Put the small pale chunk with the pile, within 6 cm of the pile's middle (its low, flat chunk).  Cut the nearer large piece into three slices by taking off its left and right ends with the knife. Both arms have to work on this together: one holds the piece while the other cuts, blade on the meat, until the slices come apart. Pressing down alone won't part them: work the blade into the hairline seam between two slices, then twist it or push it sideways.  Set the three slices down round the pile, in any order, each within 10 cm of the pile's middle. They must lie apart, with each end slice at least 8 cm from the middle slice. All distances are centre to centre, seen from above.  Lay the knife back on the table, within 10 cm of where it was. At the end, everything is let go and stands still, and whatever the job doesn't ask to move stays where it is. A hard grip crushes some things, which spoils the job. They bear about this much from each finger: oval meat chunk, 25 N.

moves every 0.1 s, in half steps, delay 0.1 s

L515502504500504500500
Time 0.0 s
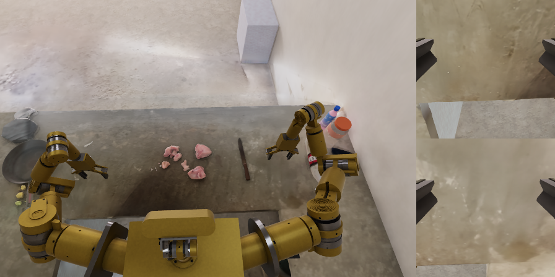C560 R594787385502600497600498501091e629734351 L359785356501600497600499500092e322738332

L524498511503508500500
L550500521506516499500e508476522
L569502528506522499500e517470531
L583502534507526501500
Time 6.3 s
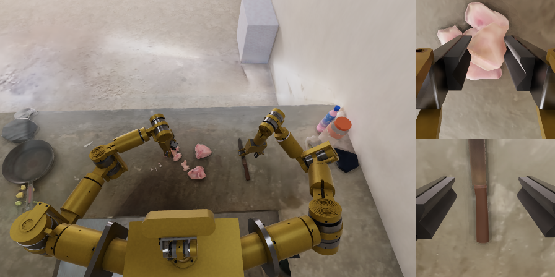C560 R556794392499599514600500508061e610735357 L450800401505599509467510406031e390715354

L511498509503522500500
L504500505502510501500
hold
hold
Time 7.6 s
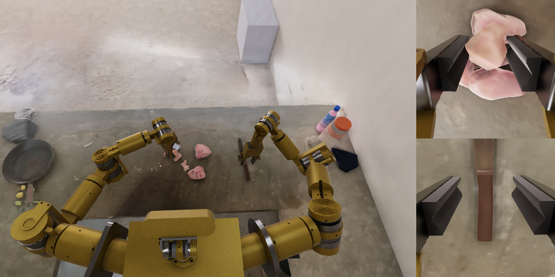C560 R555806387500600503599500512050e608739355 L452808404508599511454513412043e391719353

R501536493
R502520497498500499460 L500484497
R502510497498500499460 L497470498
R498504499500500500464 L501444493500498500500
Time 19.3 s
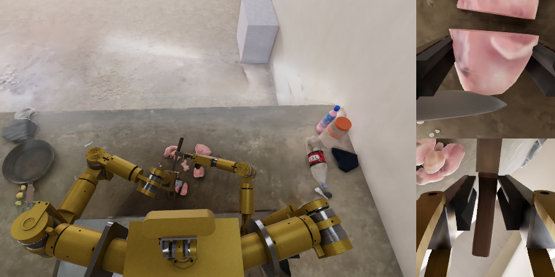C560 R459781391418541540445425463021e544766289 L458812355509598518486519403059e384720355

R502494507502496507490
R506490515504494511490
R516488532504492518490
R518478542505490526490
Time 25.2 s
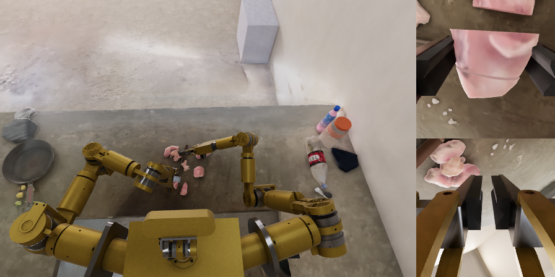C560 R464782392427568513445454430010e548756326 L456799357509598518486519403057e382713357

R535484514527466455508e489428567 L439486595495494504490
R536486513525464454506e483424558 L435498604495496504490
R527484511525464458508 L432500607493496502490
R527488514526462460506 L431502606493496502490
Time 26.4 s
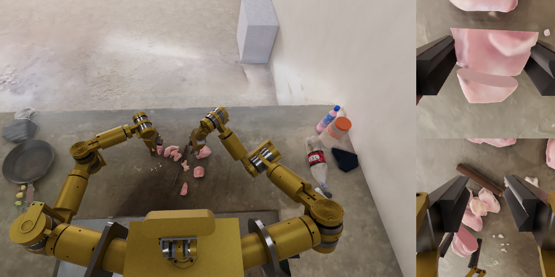C560 R476785400479595523529528409036e547727349 L428809407504600508488509401056e371713358

R488528526519446489506 L500522497499500502530
R490530525519446489500 L500512497499500502530
R489530524519446489506 L501504498500500500523
R490530525519446489505 L500502500500500500505
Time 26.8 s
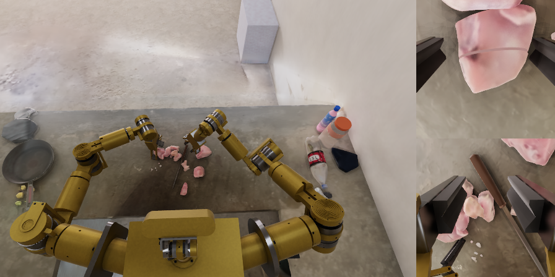C560 R473790405476593528566537435042e551728350 L428813407504600508488508401082e373716357

R490528523517450488506e519496512
R490528523516456489500e516494512
R495520519511468493500 L501486498
R499512512506480495500 L501470498
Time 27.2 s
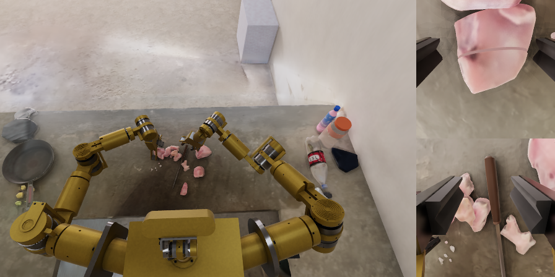C560 R470796410473591530587537468048e554728352 L428813407503600508488508401084e373715357

R501506506504490498500 L501444496
R502502501 L501422496
L508422476501500493500
L515428451497500488500
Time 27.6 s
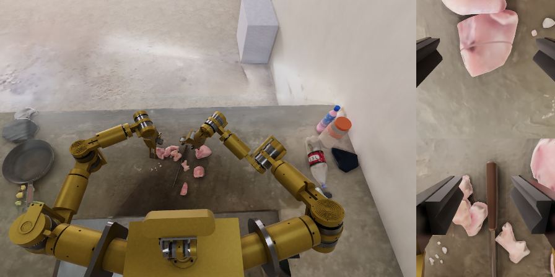C560 R470797411472591530590536475048e555728352 L429802404504600507487508401084e370711358

L517456429495502484500
L522480419495500481500
L520492409492500481500
L519494411492502481500
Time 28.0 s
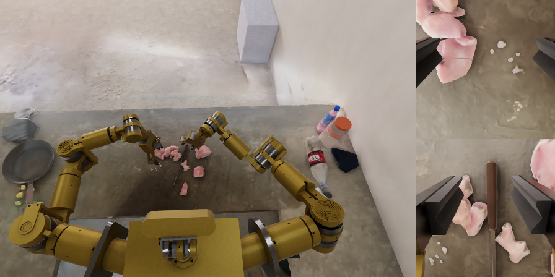C560 R470797411472591530590536475048e555728352 L434793389516599504487506401084e359711357

L521494408492502481506e450546479
L520494409493500482506e456548479
L520496412493500482506
L517496419492500484500
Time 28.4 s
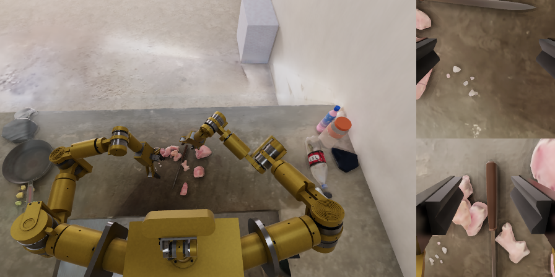C560 R470797411472591530590536475048e555728352 L439791369530595498487502401089e349719354

L512498441494500488500
L508500461498500493500
L502500481
L501500496
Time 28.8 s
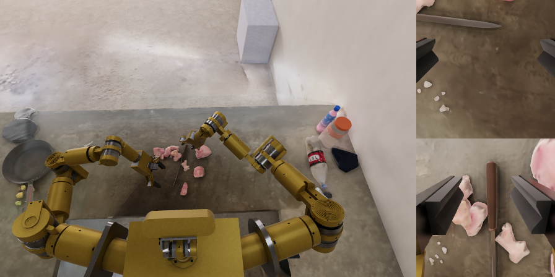C560 R470797411472591530590536475048e555728352 L441790358537593495487500401090e344723351

Le504510498
hold
hold
hold
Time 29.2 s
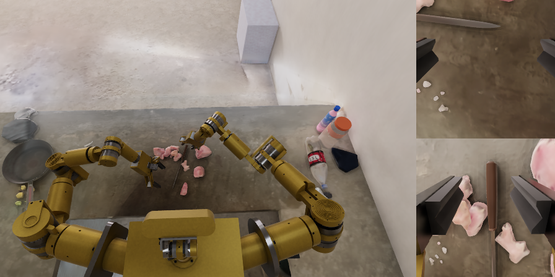C560 R470797411472591530590536475048e554728352 L441790358537593495488500401090e344724350

hold
R494510498503502492495
R491522495507502485495
R483532487509500479484
R477538487511502476488
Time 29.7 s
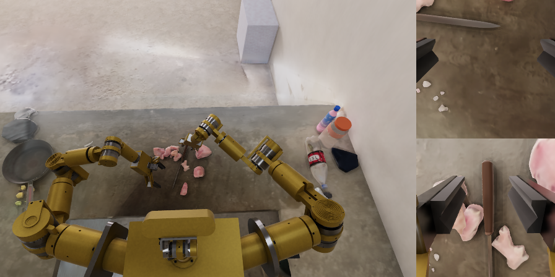C560 R469801411480592533592530474041e549725350 L441790358537593495488500401090e344724350

R480536487508500483491
R480530487502498494500
R489528494
R494526495
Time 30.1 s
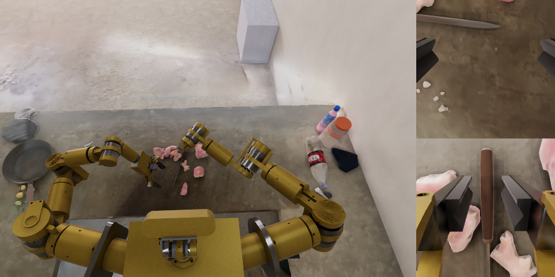C560 R466809410489592538594522475030e538720344 L441790358537593495488500401090e344724350

R497518498500500500471
R498508499500500500471
R500502500500500500483
R498500499500500500486
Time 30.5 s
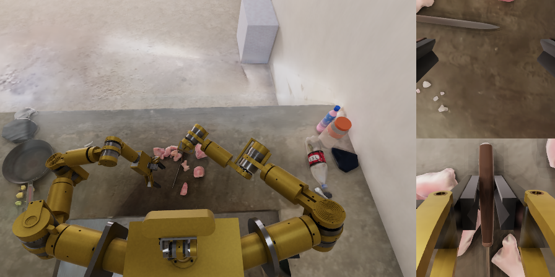C560 R466811410489592539594522475015e537719343 L441790358537593495488500401090e344724350

R500488500500500500486
R503476500500500500486
R506462502
R507454501
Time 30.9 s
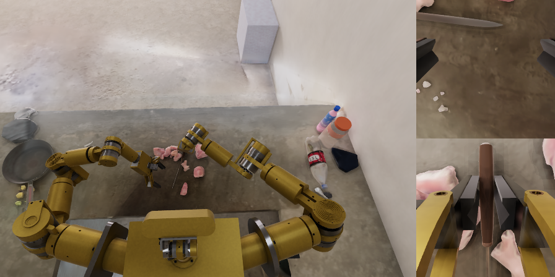C560 R466808409489592538594521475015e538719343 L441790358537593495488500401090e344724350

R510446500
R514440498
R513452500
R509464502
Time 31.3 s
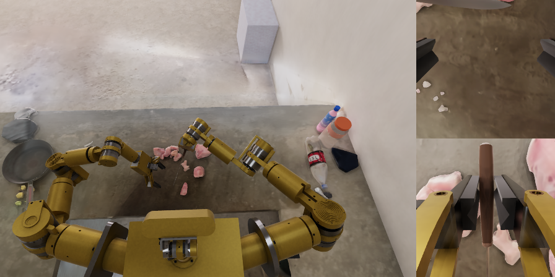C560 R469798408489592538594521475015e541719346 L441790358537593495488500401090e344724350

R506484502
R500496503
hold
hold
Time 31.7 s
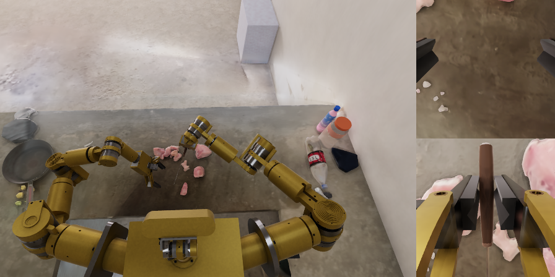C560 R469794408489592538594522475015e542719348 L441790358537593495488500401090e344724350

R513498500501496496490
R526496500502492491490
R548496500502486484490
R568496497503482480490
R590492499505476474490
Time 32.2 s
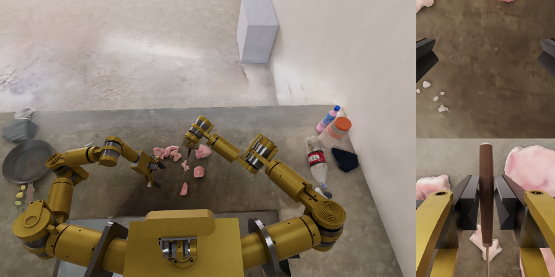C560 R477793407494592538598513483015e545720349 L441790358537593495488500401090e344724350

R604492500504470468490
R610496502506468466490
R612498503506470466490 Le505514496
R613506504506470466490 Le505516496
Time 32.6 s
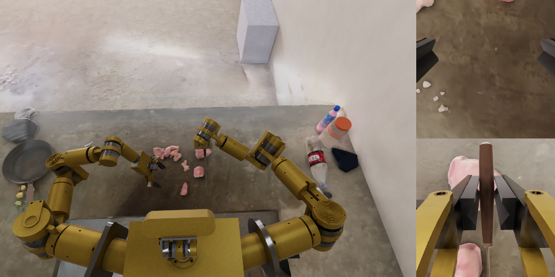C560 R498792406506591542599490506015e556722355 L441790358537593496488500401090e344724350

R613512504506470466490 L502500497
R612520506506472469490 L496500515501502506500
R608526508505474471490 L491502531504502511500
R609532506503474470490 L489500557510502523500
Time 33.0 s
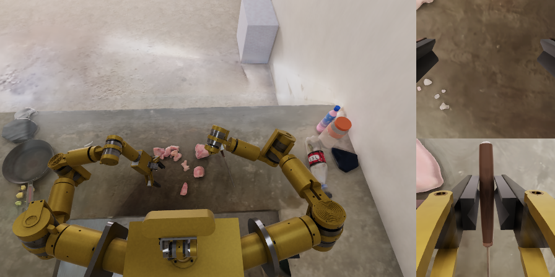C560 R520794407517586548590467527015e570724359 L441791360535594495488500401090e347724351

R604532507504476472490 L482500575514502531500
R585530505504480478490 L484496589517504536500
R568528504503484482490 L482498595518504539500
R540532501501490488490 L484496596518504539500
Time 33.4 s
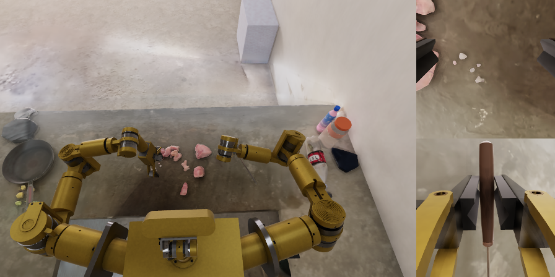C560 R539800408524581554577450540015e582727361 L435792377511599505486506401090e362715356

R521536499499498494490 L483498593518504539500
R508538499 L485498587516504538500e616474494
R503536500 L489498580513502535500
R501518498500500500532 L494500554508502526500
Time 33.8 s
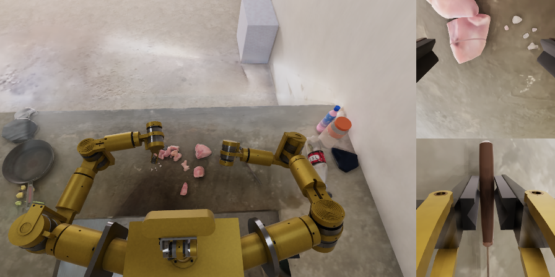C560 R543807408526580555574447542015e586730360 L430792397483597517480514403090e383707357

R502500497500500500532 L497500533507502518500
R501494498500500500528 L501500511504500508500
R500494500500500500509 L504502495
R495484491 L503502492
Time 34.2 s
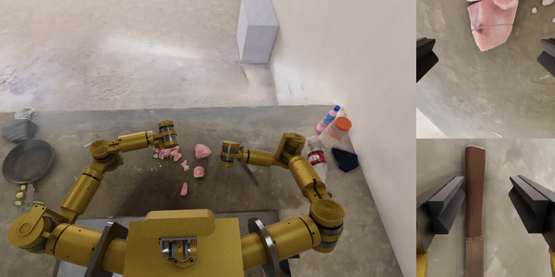C560 R543809408526580555574447542045e586731360 L429792404473594522478516404090e394705355

R491472483 L501502493
R487460477492500507500 L501502493
R488452476487500513500 L501502493
R504462495475504526508 L501502496
